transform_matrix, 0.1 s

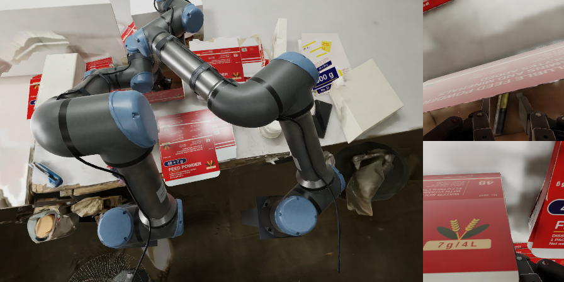R 602 79 130, -34 -2 -94, 8 -100 0, 3. L 589 178 22, -1 -10 -99, 19 98 -10, 34. Camera 6 -18 979, 32 -2 -95, -6 -100 0
right matrix: 0.937 0.080 -0.341 0.602 0.077 -0.997 -0.024 0.079 -0.342 -0.004 -0.940 0.130; gripper: 0.003
left matrix: -0.982 0.188 -0.013 0.589 0.188 0.977 -0.102 0.178 -0.006 -0.103 -0.995 0.022; gripper: 0.034

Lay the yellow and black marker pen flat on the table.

right gripper: 0.000
left matrix: -0.982 0.187 -0.020 0.589 0.188 0.977 -0.102 0.177 0.000 -0.104 -0.995 0.019; gripper: 0.000
